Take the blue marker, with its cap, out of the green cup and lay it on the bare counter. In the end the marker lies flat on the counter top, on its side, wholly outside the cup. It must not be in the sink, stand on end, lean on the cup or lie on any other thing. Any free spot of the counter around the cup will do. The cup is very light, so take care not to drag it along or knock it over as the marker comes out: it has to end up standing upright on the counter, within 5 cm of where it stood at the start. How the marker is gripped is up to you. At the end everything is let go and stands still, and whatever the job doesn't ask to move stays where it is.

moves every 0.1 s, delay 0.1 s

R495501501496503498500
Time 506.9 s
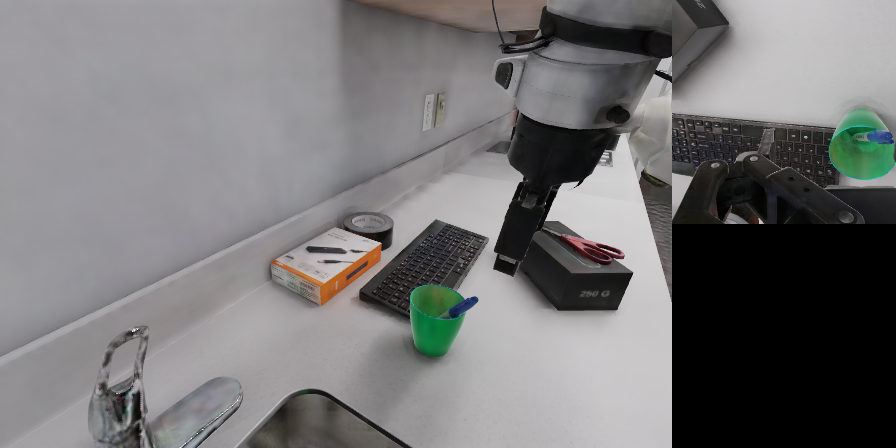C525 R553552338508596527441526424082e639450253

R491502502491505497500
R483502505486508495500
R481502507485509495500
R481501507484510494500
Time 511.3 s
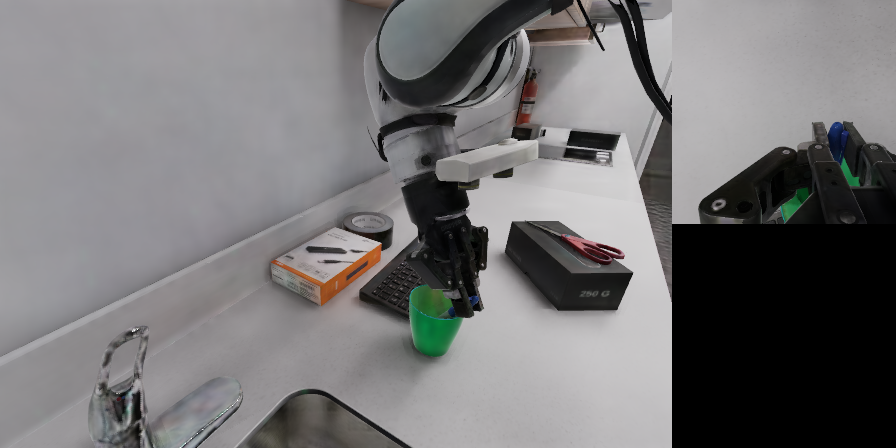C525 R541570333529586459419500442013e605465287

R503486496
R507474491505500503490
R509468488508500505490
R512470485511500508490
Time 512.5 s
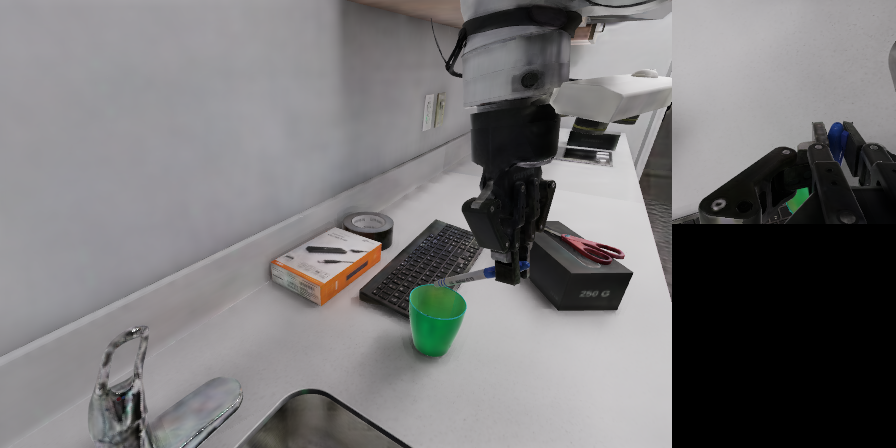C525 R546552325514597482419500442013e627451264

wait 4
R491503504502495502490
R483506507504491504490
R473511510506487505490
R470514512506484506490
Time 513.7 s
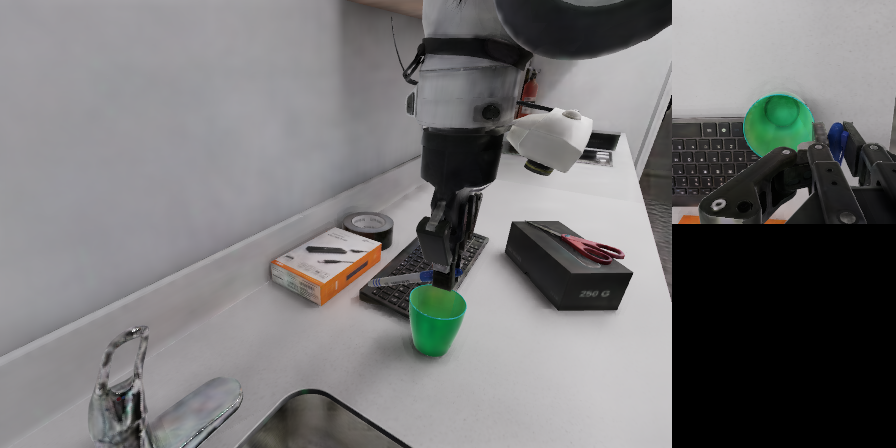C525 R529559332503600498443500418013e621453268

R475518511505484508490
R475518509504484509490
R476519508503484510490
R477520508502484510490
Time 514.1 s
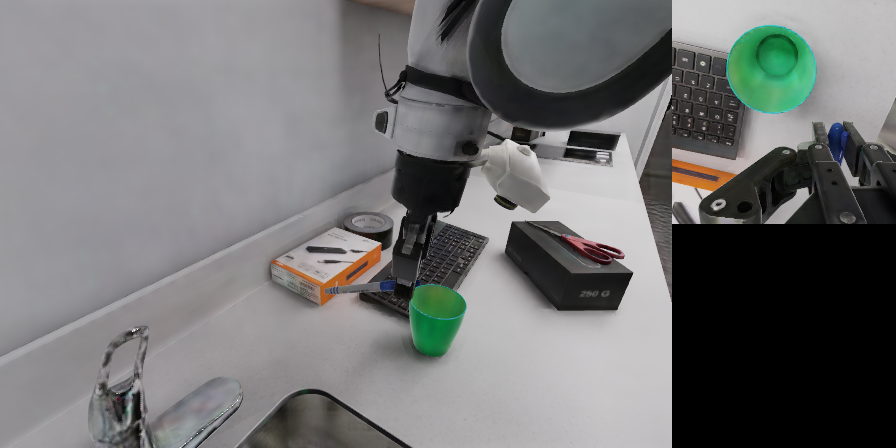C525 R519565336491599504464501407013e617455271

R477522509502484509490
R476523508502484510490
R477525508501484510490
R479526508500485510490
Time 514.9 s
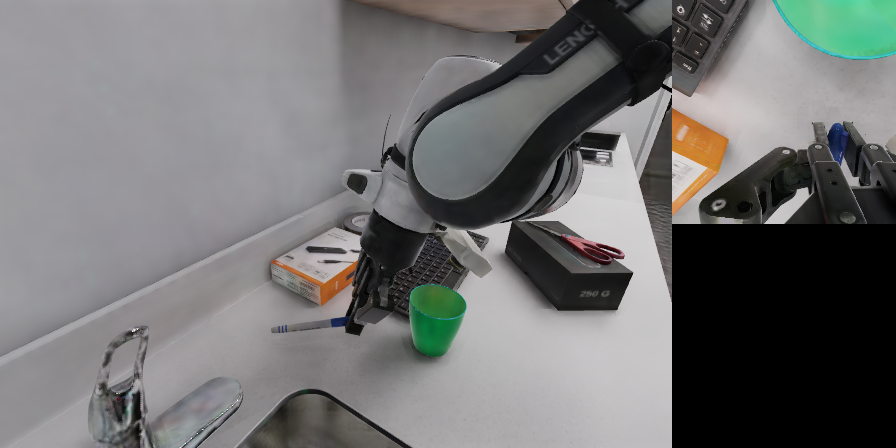C525 R503584341467594499505501400013e607463284

R495512503500497503490
R496511501
R496509500499499501490
R497507501499499501490
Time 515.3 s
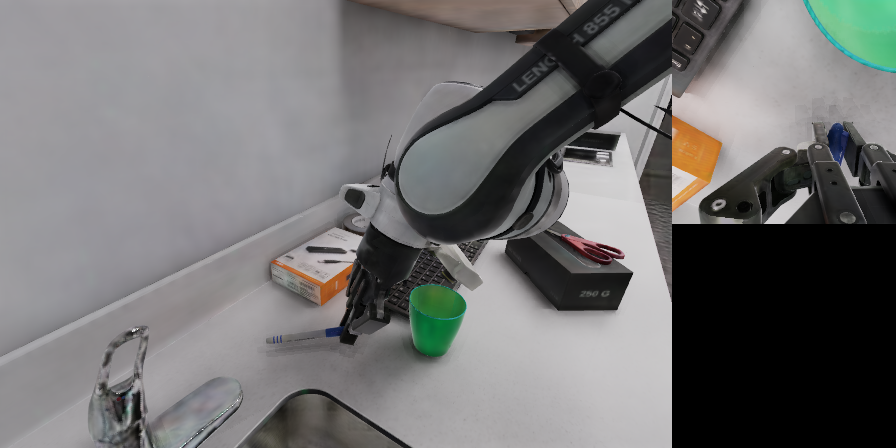C525 R502589342464593497509501400013e605466287

R497507501
R498508501
R498508501
R498506501
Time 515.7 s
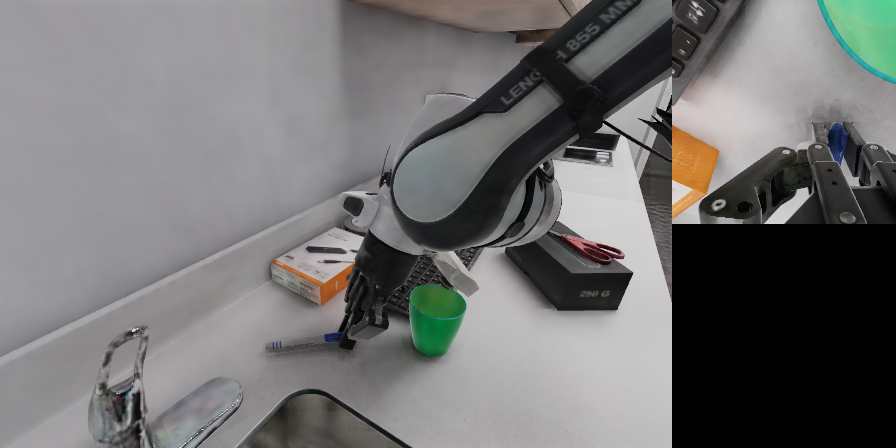C525 R501592342464593497509500400013e604467289

R498502500
hold
hold
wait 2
R499500500500500500516
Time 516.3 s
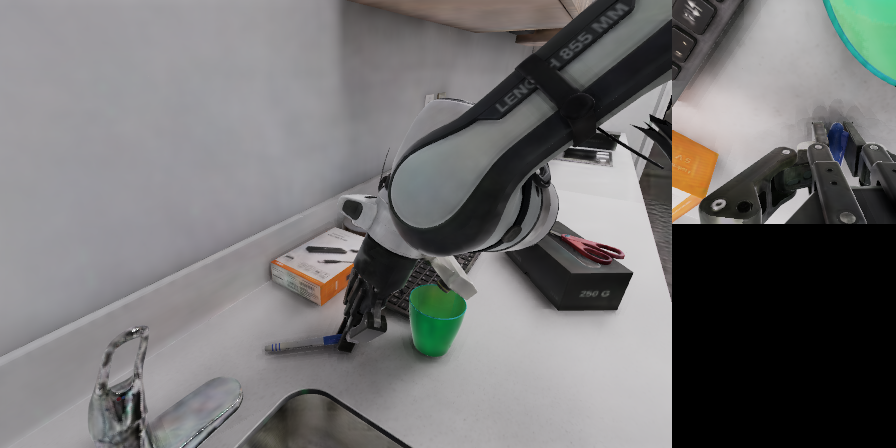C525 R501593342464593497509500400013e603468290

R500500500500500500516
R500499500500500500533
R500498501500500500523
R500488501500500500534
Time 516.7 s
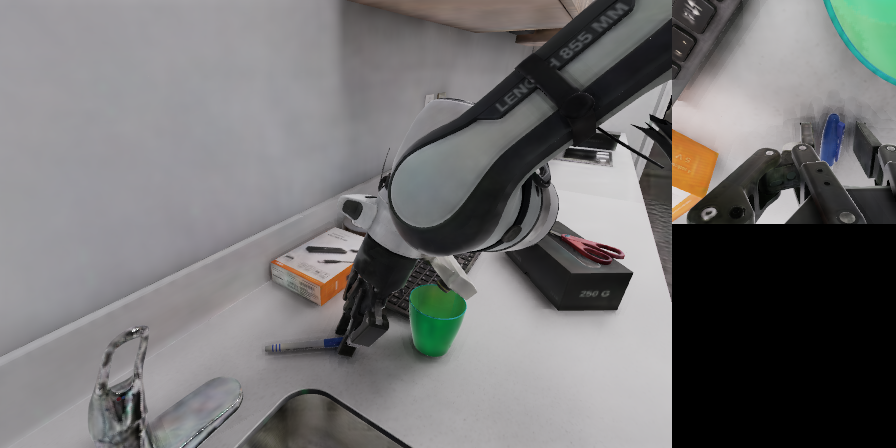C525 R501593342464593497509500400035e604467289

R501478500500500500526
R503463499500500500528
R505456499500500500519
R506462499500500499516
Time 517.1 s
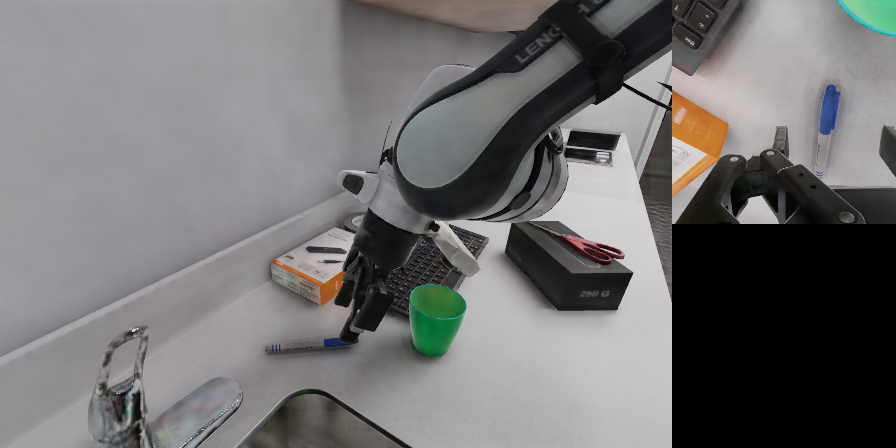C525 R501582342463593497509501400071e607464286

R506471499500500499507
R503488499500500499506
R502497500
hold
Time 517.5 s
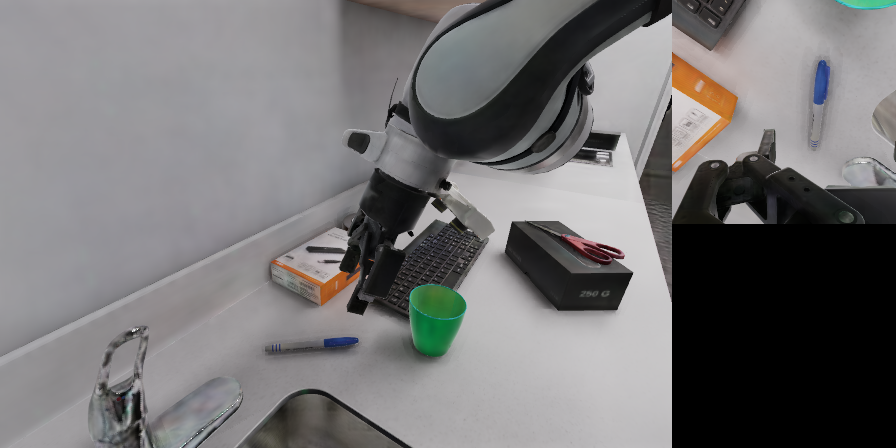C525 R502572342463593497509500400082e611460281

hold
hold
hold
hold
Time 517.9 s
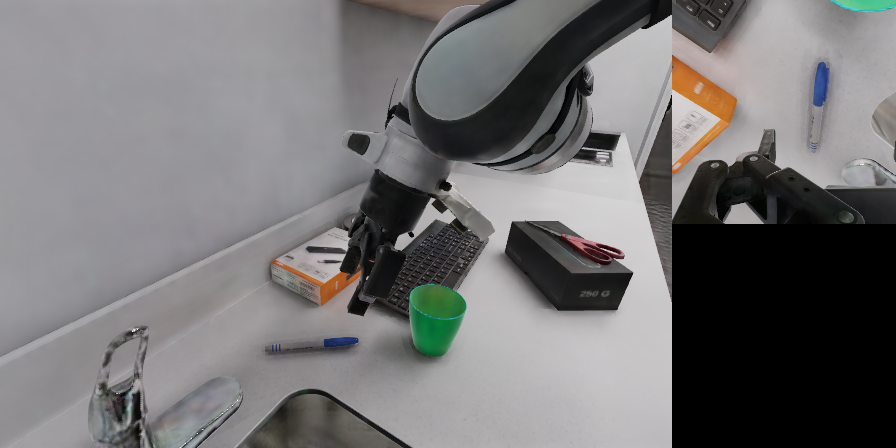C525 R502572342463593497509500400082e611460281

hold
hold
hold
hold
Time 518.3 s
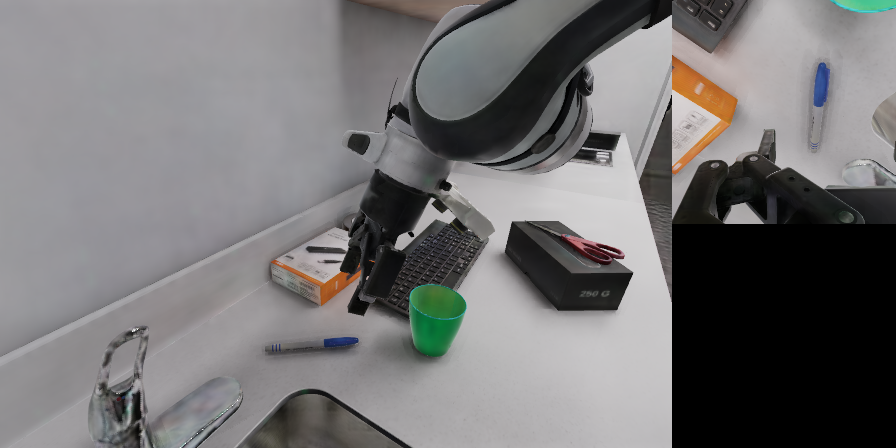C525 R502572342463593497509500400082e611460281

hold
hold
hold
hold
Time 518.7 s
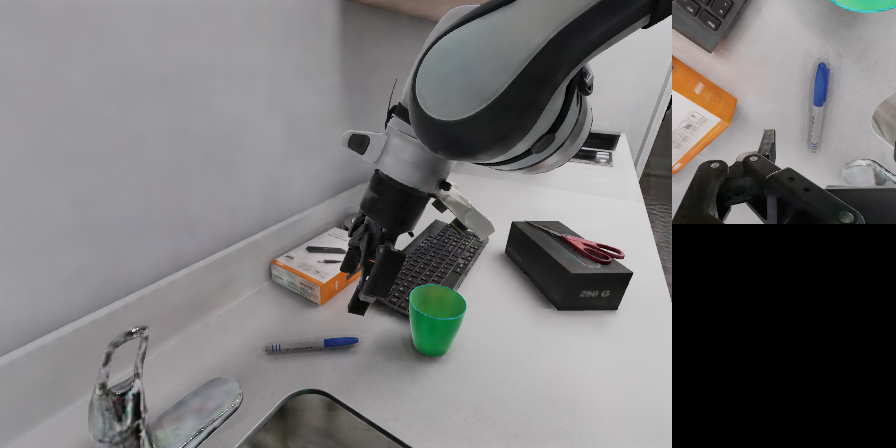C525 R502572342463593497509500400082e611460281

hold
hold
hold
hold
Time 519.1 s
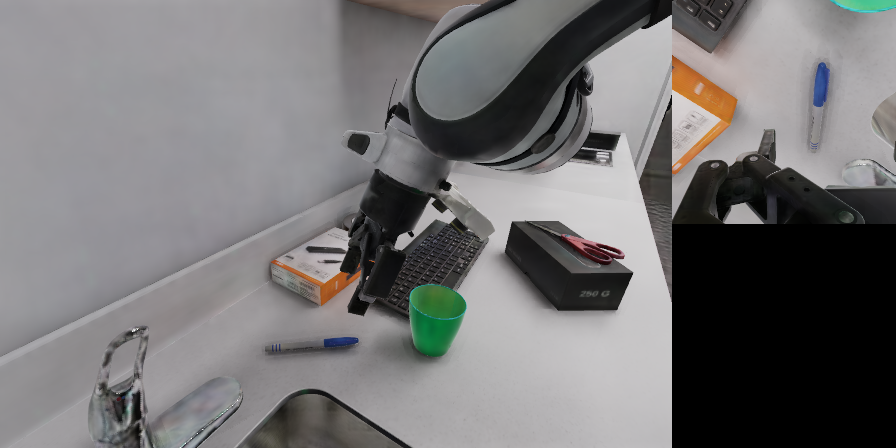C525 R502572342463593497509500400082e611460281

done
